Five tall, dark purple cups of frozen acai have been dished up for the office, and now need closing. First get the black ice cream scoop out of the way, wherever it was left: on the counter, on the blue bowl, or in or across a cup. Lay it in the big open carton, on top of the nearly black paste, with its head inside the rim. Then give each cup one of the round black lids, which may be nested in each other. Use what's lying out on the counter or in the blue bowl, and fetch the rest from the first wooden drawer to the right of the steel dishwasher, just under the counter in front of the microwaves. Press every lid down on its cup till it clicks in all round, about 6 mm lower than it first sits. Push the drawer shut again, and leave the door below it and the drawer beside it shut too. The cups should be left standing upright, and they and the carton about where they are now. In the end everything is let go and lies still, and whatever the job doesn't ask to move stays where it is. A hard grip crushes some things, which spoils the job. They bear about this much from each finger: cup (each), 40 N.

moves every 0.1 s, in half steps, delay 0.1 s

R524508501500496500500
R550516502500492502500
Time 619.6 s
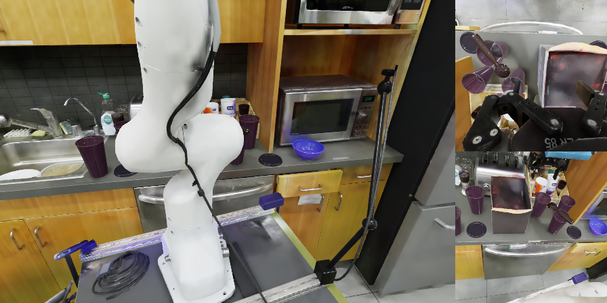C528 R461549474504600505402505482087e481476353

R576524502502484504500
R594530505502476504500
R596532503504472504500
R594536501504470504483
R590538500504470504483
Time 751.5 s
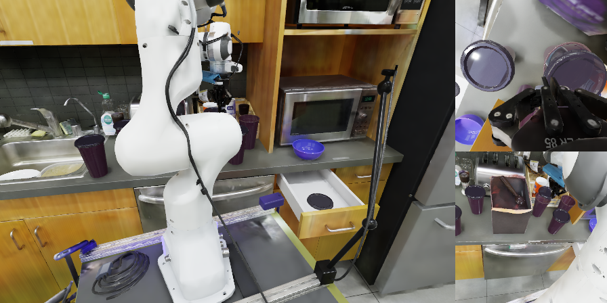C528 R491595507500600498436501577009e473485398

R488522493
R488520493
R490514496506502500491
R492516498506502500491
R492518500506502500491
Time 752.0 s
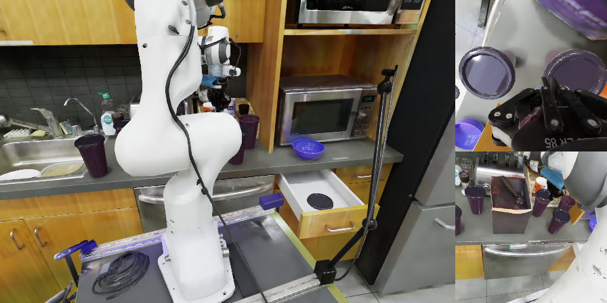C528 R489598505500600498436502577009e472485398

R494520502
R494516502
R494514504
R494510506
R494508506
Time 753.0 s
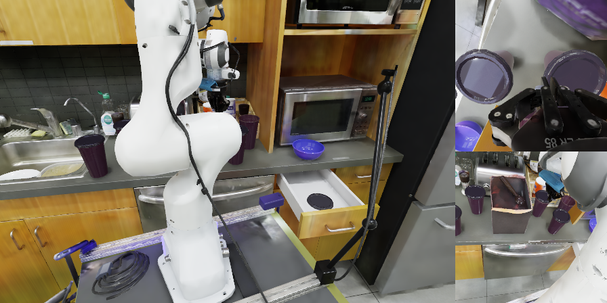C528 R489600505500600500436500577009e472485398

hold
hold
hold
hold
hold
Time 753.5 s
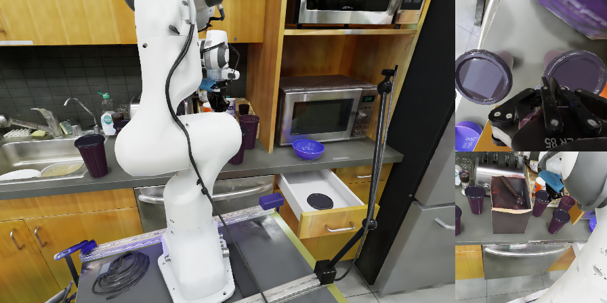C528 R489600505500600500437500577009e472485398

R500510498
R500522496498500500491
R500528496
R500528500
R500526504
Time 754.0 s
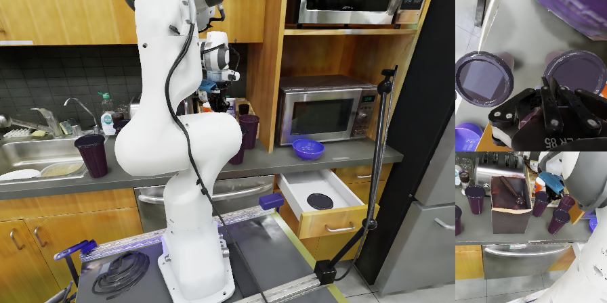C528 R489602504500600500437500577009e472484398

R500526504
R502520504
R502514504
R500506504498500500514
R500498506498500500510
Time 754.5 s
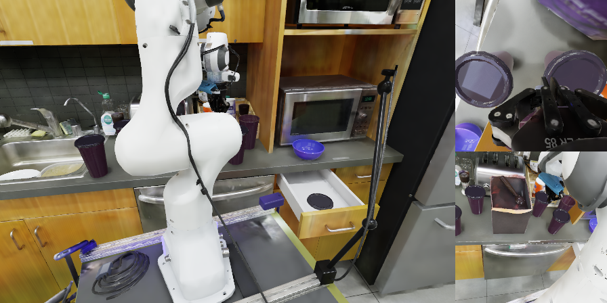C528 R489602504500600501437499577009e472484398

R500486504498500500510
R500474504
R491468518504500496500
R481464529508500494500
R468474552510500490481
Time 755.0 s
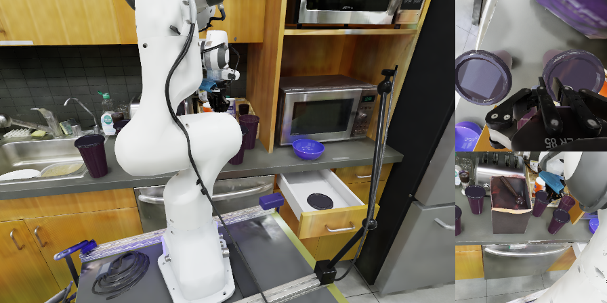C528 R488600506500600503437498578019e472484397

R459486566511498487481
R463498566509498488484
R478520551504500490494
R496540534500500490500
R507550524498500492500
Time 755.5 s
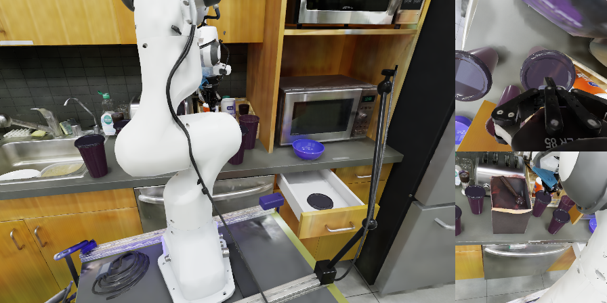C528 R481597513503600509437495577000e471484397

R509550520498500492500
R507536518
R505532514
R502526510
R502530508
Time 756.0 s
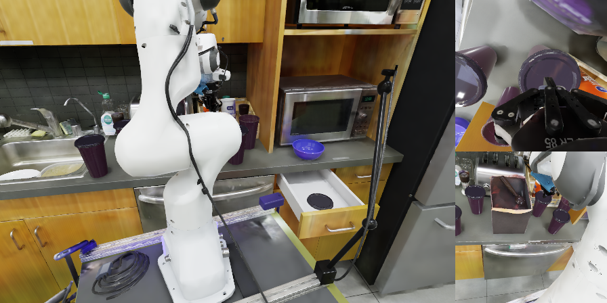C528 R482602513506599508436497577000e469486401

R502536506496500496500
R502540504
R502540504
R502540504
R502540504
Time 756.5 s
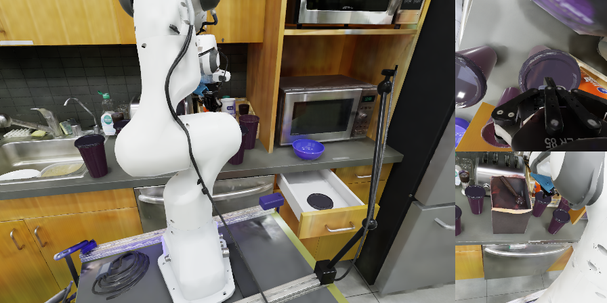C528 R482603513506599508436497577000e469486401

R502540504
R502540504
R502540504
R502540504
R502540504
R502540504
R502540504
R500514502498500498500
R500486500502500500500
R512464493
R523442487
R551440472498502498500
R572450455
R586462446494502500500
R568478453494500500500
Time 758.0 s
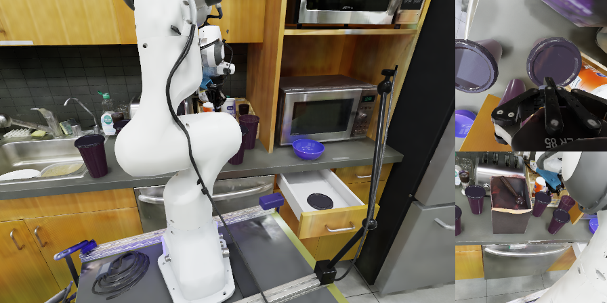C528 R489595512506599511438495578000e472484396

R568488451494500500500
R570496451494498500500
R578500446492498500500
R564500455494496500500
R568502455494496500514
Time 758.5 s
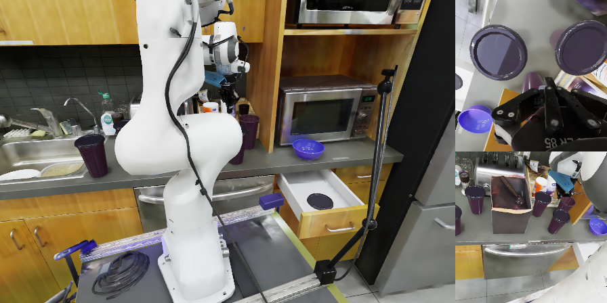C528 R502593504505599510440495580000e477481391

R570504453494496500500
R580508448494498500500
R566506457494498500492
R566510457496498500494
R568514457
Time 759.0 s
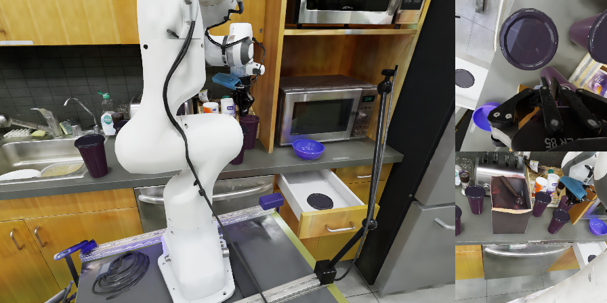C528 R515594497505600508442496581008e480480388

R578518452496496500500
R564514463
R564520463498498500505
R564526463498498500505
R572532458
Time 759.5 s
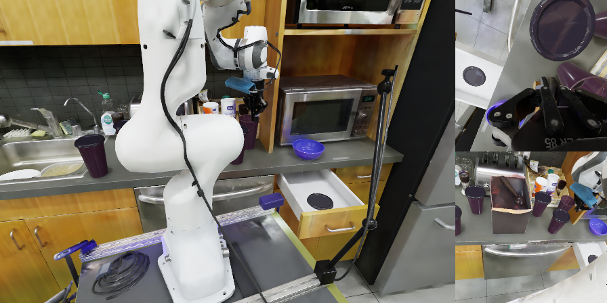C528 R528597489505600506443498582012e483480387

R558528467
R558536467500498502505
R558546467500500502505
R566556463
R557548471
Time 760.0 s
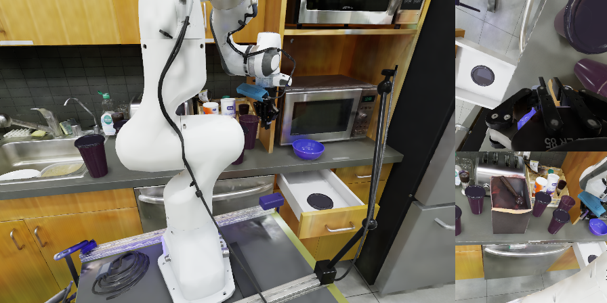C528 R538602481504600506444497583018e485480387

R559552471498500500505
R561554469498500500505
R568560465
R559552471496498500500
R563552469496498500505
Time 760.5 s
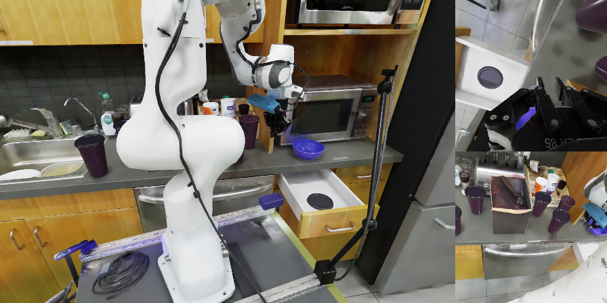C528 R548610474503600505445497584023e486482391

R567552469498500500505
R574556464
R563546471
R565548471496498498500
R565550471
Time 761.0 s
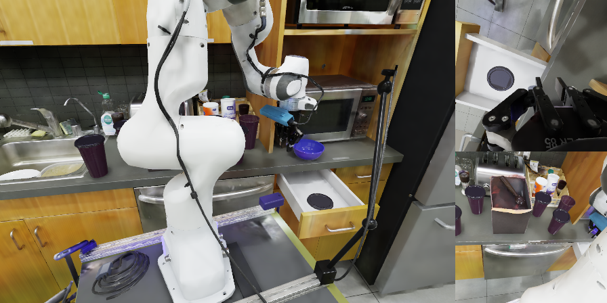C528 R558618466502600504447497585028e489485396

R573554468498500500500
R565544477
R571546477
R575548478498498498500
R581554474
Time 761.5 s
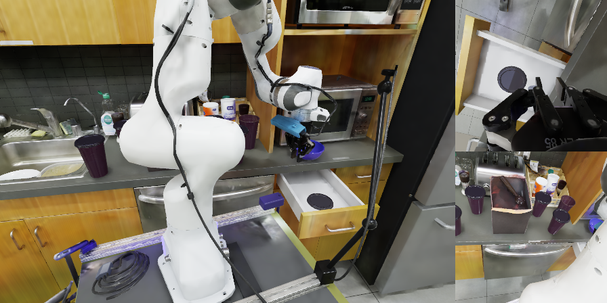C528 R567626458501600503449498586028e493488401

R569546481496498498500
R571550481
R575554480498498498500
R581560476498500500500
R571552481
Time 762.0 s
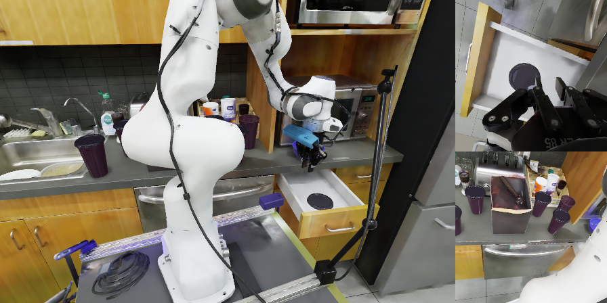C528 R578633451500600502450498586028e499493406

R571558479
R571562481
R577570478498498498500
R567560483
R565568485
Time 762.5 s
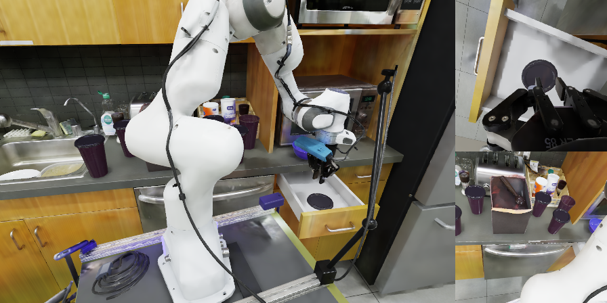C528 R587642444500600501451499587028e507500410

R562570489
R560572489500498498500
R556568489
R548556496
R540550502
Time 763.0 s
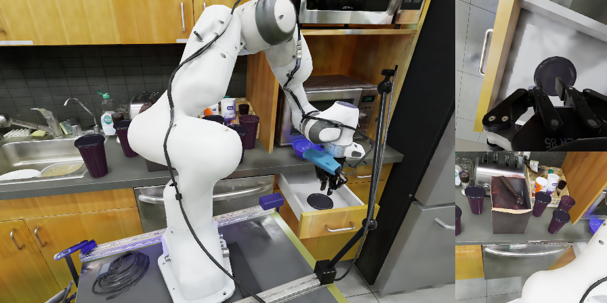C528 R595652439499600500453500588028e514507413

R532544506
R528542509
R526538507
R526536507
R526534505
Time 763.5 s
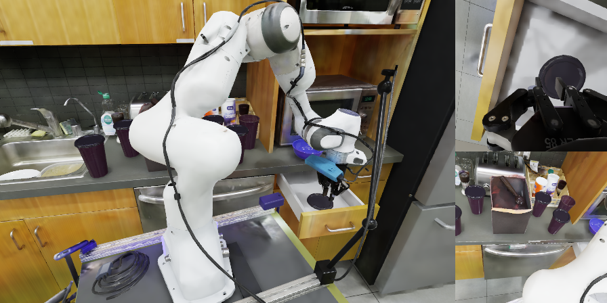C528 R597658439499600500453500588028e517512415

R524534505
R524534505
R522528505
R522522507
R520518507
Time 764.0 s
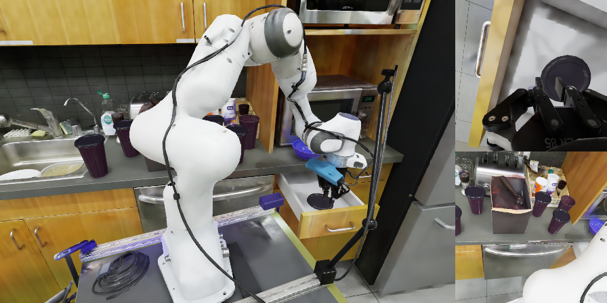C528 R598661438499600500453500588028e519514415

R520516507
R518514507
R518514507
R516514505
R512512503
